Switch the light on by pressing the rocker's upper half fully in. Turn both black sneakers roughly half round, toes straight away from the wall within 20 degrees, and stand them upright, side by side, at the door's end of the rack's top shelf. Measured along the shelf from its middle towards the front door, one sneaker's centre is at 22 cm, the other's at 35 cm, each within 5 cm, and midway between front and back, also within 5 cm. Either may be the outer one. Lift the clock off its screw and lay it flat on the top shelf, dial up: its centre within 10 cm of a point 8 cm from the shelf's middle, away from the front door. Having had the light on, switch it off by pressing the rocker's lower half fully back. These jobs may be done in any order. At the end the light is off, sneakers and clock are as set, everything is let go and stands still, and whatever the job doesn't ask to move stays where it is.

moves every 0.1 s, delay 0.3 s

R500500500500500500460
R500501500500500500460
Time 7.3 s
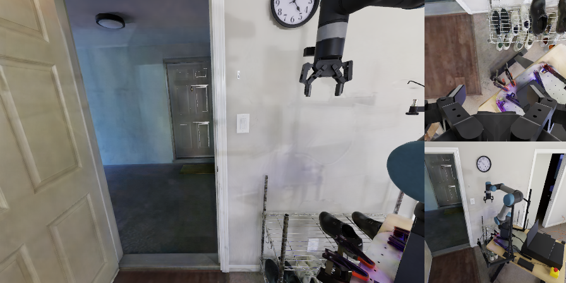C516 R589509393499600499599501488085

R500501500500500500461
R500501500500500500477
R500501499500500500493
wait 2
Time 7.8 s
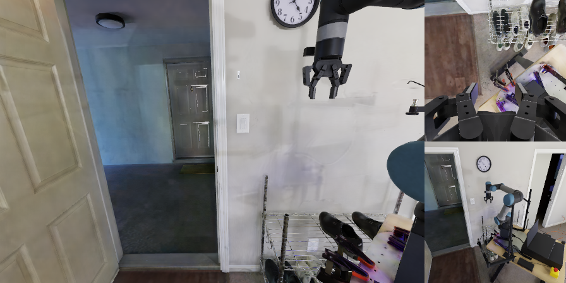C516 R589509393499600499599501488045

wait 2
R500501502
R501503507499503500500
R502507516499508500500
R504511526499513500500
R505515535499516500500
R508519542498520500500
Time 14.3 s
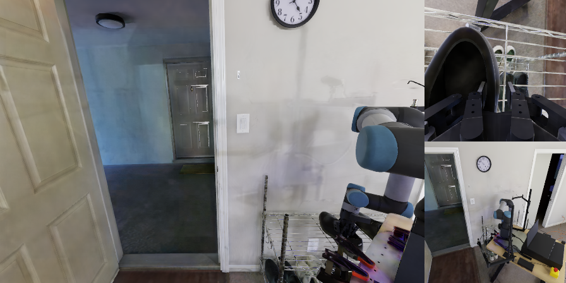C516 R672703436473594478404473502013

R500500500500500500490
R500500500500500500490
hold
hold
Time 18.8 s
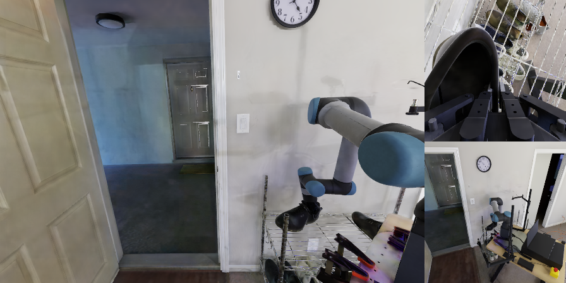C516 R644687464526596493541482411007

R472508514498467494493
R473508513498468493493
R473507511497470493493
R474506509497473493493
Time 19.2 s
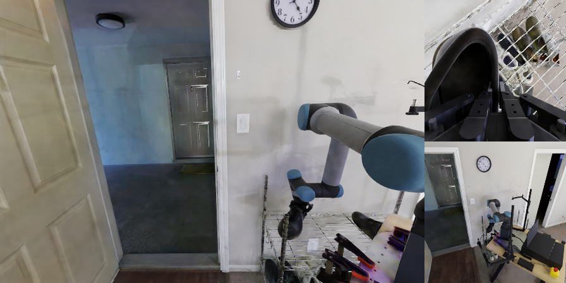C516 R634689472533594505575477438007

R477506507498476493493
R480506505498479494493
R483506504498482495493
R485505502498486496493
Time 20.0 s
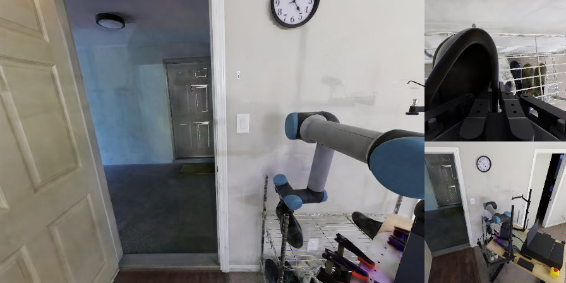C516 R619690479539590521592463485007

R500504497
R501504497
R501504497
R501503498
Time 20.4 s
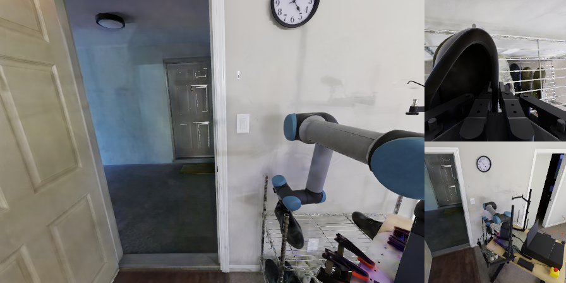C516 R618690479539589522592463488007

hold
hold
R500512500
R500534500
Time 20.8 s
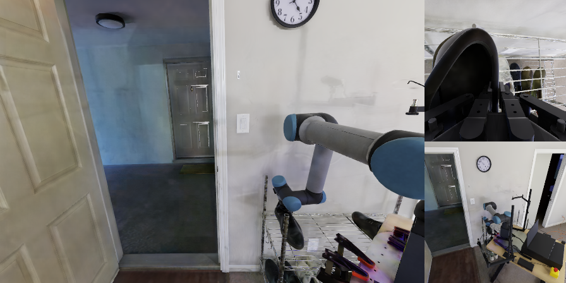C516 R618691478539589522592463488007

R500543500
R501529498
R500509499
hold
hold
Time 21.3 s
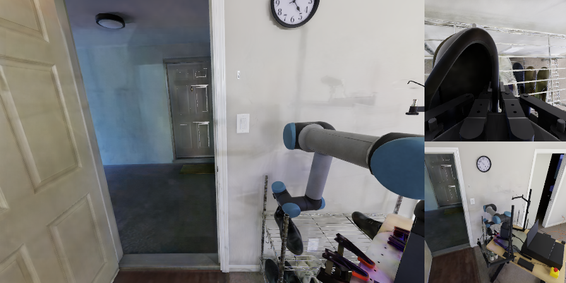C516 R618701479539589522592463488007

hold
R500500499500500500538
R500500499500500500538
R500500499500500500538
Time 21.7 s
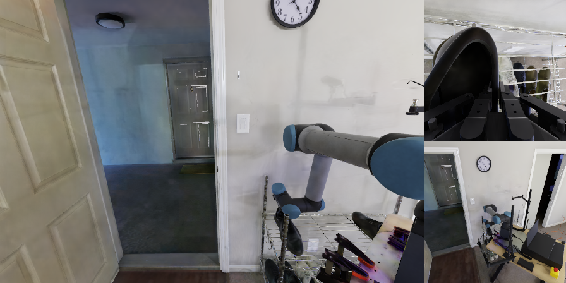C516 R618702479539589522592463488007

R500500500500500500526
R500500500500500500514
hold
hold
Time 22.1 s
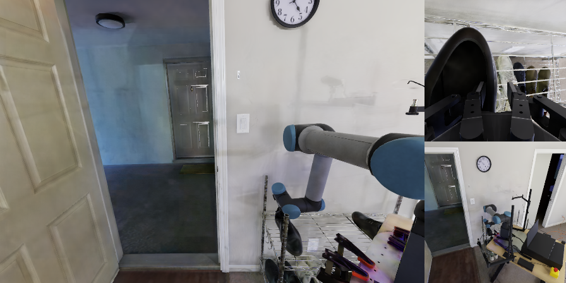C516 R618702478539589522592463488044

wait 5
R497488498
R493477497
R488459496
R485450498
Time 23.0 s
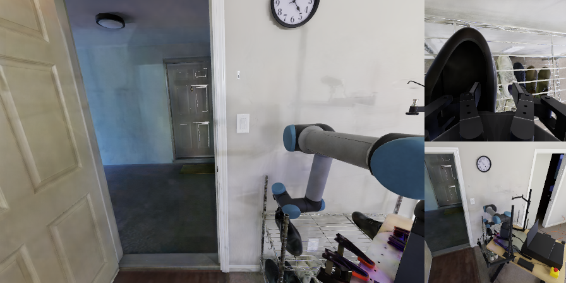C516 R618702478539589522592463488045

R483441497
R482439497
R487458499
R493480502
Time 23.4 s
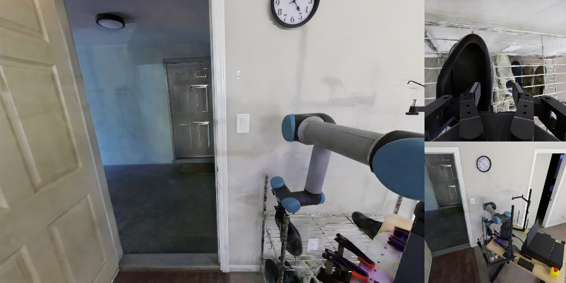C516 R614689476539590521592462488045

R498497504
R499497503
R499498502
R499498502
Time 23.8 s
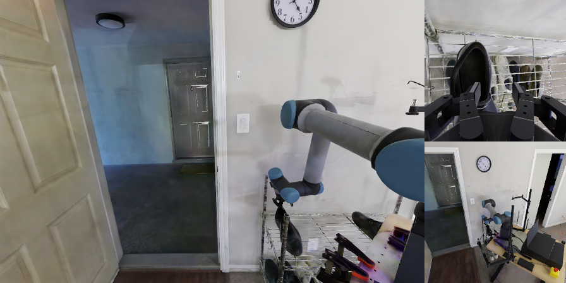C516 R611677475539589521592462488045

R499498502
R500498501
R500498501
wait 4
R507501501499500500500
R525503503495501500500
R553507504490502500500
R582510503485503501500
R604512498481504503500
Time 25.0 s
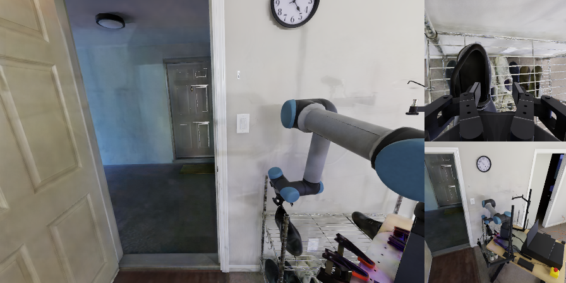C516 R613676475539590520592462489045

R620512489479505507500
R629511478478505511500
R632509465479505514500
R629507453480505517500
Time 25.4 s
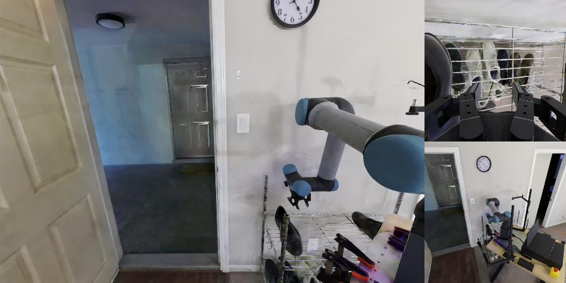C516 R647680474537593498593463493045

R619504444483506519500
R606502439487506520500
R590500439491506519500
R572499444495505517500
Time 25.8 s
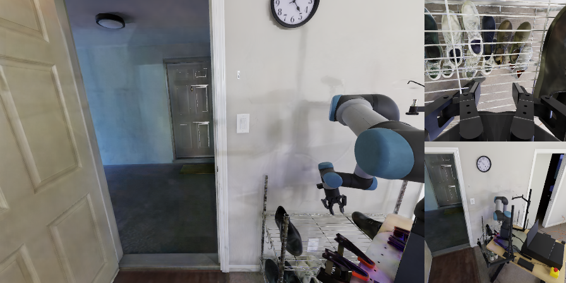C516 R693683458516595472598481494045

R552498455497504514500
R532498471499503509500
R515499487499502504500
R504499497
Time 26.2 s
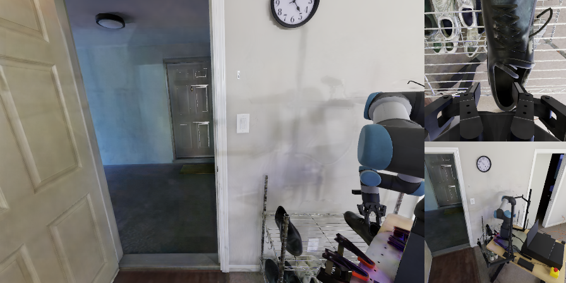C516 R720683437494593464599502488045

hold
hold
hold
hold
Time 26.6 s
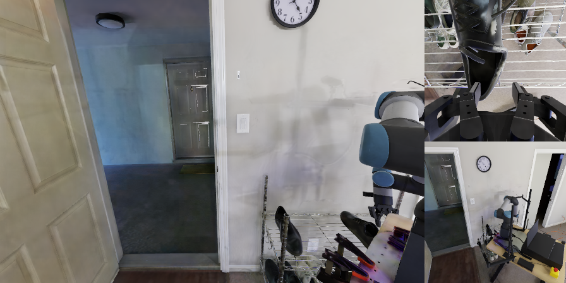C516 R724683433490592463599505486045

R494501500
R488502500501500501500
R484503500
R483503500501500502500
R483503500
R482503499500500502500
R483502500
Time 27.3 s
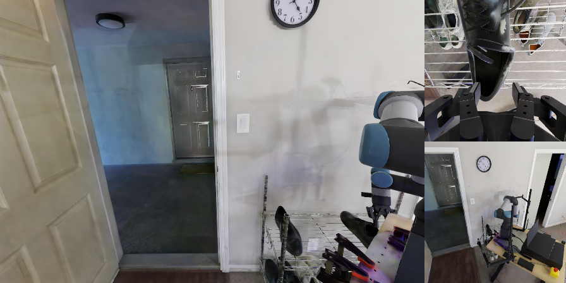C516 R719683433489593464599507486045

R485506499500500502500
R487510499
R488514498500500502500
R487515497500500502500
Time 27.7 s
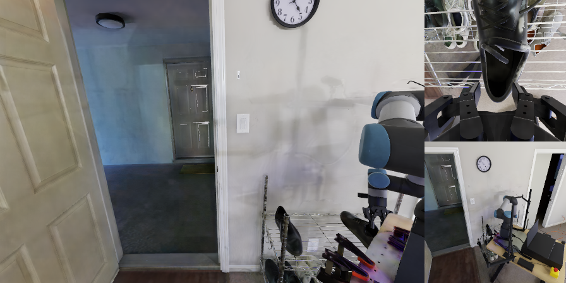C516 R714684433487592464599508486045

R487516496
R487515496500500502500
R488515497
R490511497
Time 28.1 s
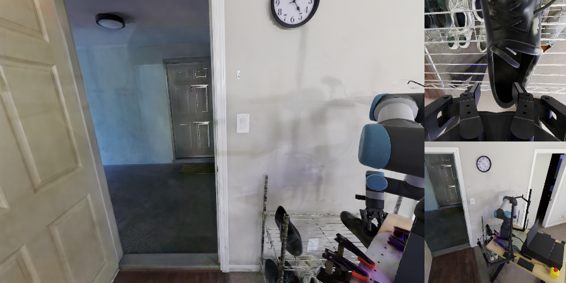C516 R710688433485592465598510486045

R493512497500499502500
R495512496
R495515496
R495513495
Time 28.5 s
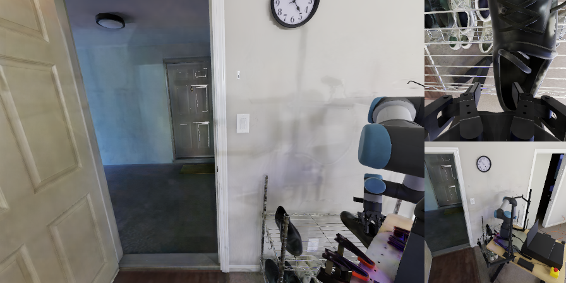C516 R708691433484592465598512486045

R496513496500500502500
R496511496
R496511496
R496510496
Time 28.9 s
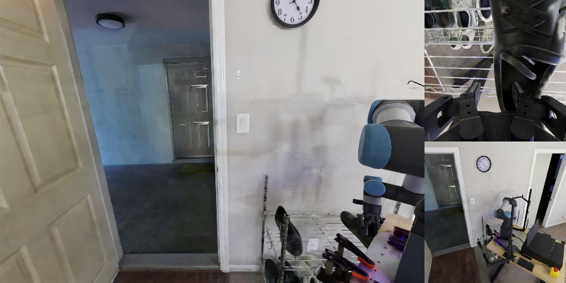C516 R707695432483592465598513487045

R496510496
R497509496
R496508496
R497508497
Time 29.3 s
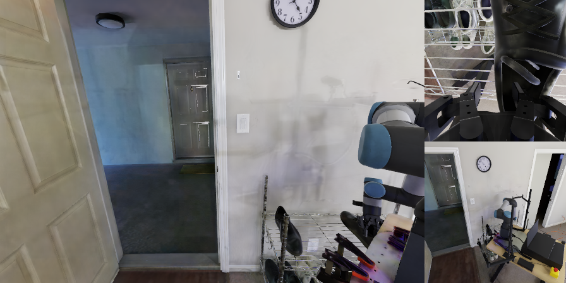C516 R707697432483592465598514487045

R497508497499501501500
R497508497
R496507496
R496507496
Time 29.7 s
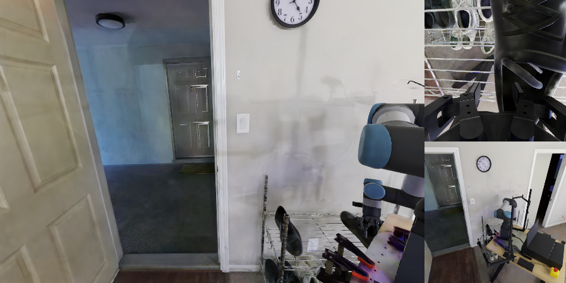C516 R707699432482592465598514487045

R497507496
R497507496500500501500
R497506496
R497506496
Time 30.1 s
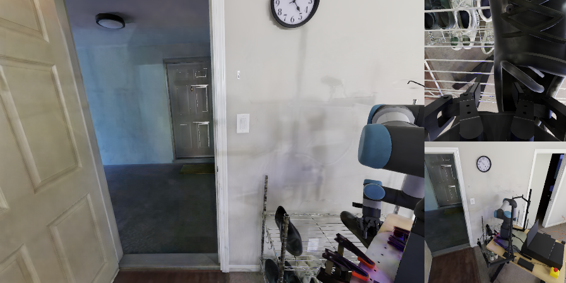C516 R707700432482592465598514487045

R496507496
R497507496
R497507496
R497506497500500502500
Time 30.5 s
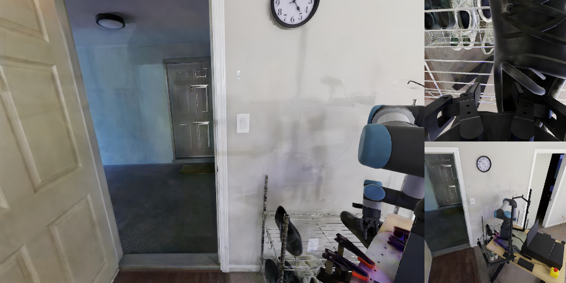C516 R706700432482592465598515487045

R497506497
R497505497
R497504496
R497504496
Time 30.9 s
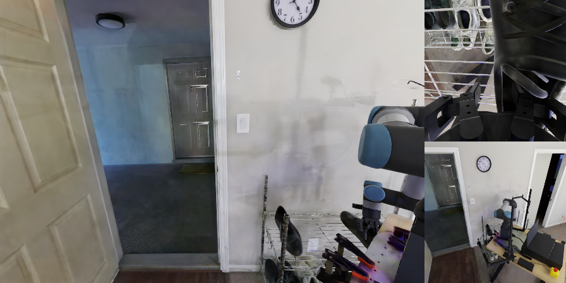C516 R706701432481592466598516487045

R497504496
R498503497
R499501499
hold
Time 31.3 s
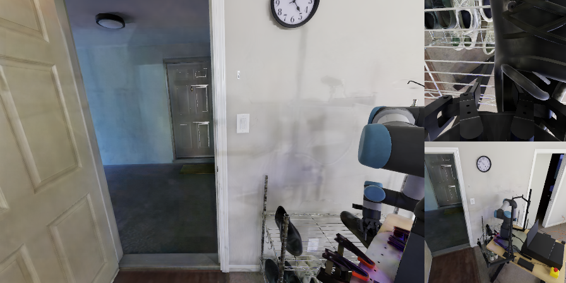C516 R706702431480592465598516487045

hold
R500501499500500500460
R500501499500500500460
R500500500500500500460
R500500500499500500472
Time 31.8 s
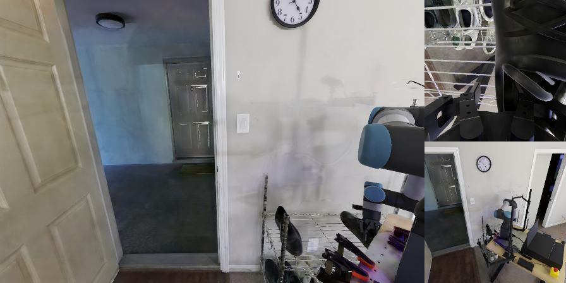C516 R706702431480592465598516487044

R500500500499500500487
R500500500500500499494
R500500500500500499494
R500499501500500499494
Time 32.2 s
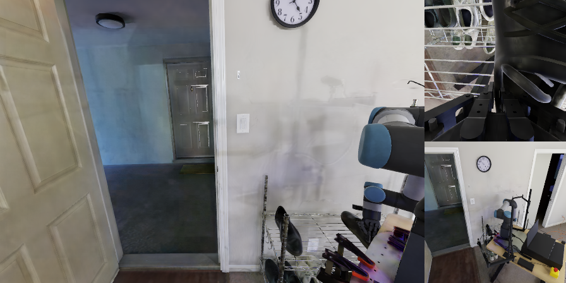C516 R706702431480591465598516487006

hold
hold
hold
hold
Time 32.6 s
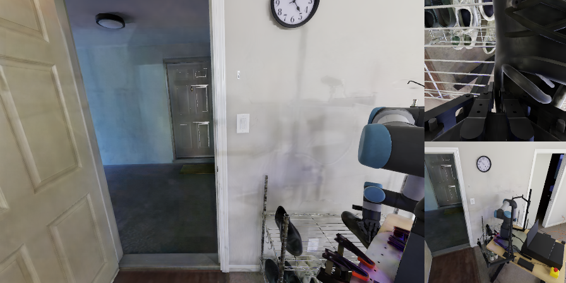C516 R705703431480592465598516487006

R500493501500497500494
R500487500500494500494
R498477501500486500494
R498470502500481500494
R495464504501477499494
R493462504501477499494
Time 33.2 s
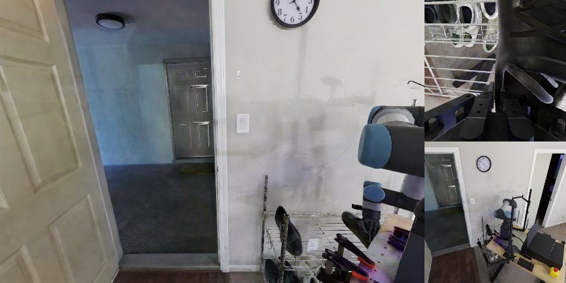C516 R705700430482591463598516493006

R488461505501477499494
R485461505500477499494
R483464505501477499494
R483466505501476499494
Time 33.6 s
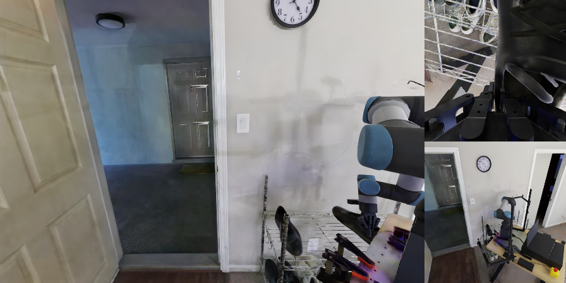C516 R701688429493591460596517521006

R490478505501485500494
R497488504501493499494
R503496504
R502496504
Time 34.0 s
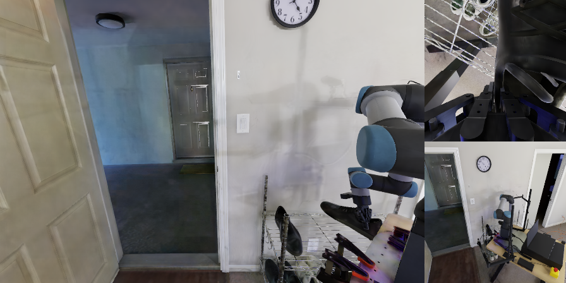C516 R694677430504591459587517546006

R502496504
R502496504
R502497503
R501498502
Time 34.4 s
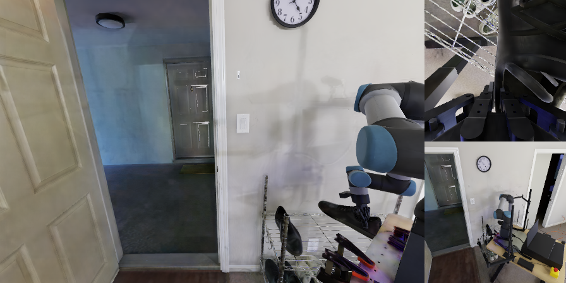C516 R695677430504592460587516547006

hold
hold
hold
hold
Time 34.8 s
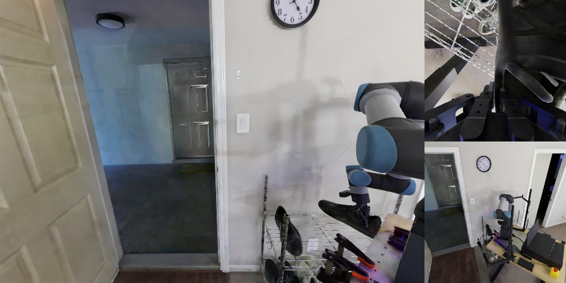C516 R695676431505592461587515547006

R500500501
R499501502500498501494
R498503505501495502494
R497505507502491503494
R495508509503488503494
R494510511503486504494
R492511513504483504494
R491512514504481505494
R489514515505478505494
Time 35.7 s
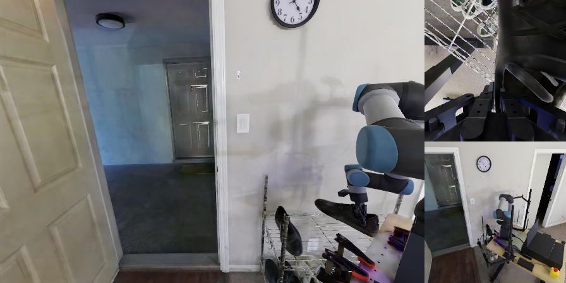C516 R695677435507593465579516559006

R487515517505477505494
R486515518505474505494
R485515519505473505494
R484515520505470504494
